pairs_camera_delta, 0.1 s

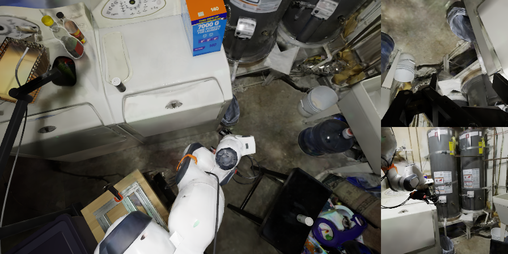R 209 43 926, 30 -16 94, -78 -61 14, 71. Camera 973, 0 -24 -97

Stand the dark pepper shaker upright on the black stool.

position x=-85 y=-37 z=-21 rotation rx=-1.6 ry=-2.4 rz=-7.7 grip=-1
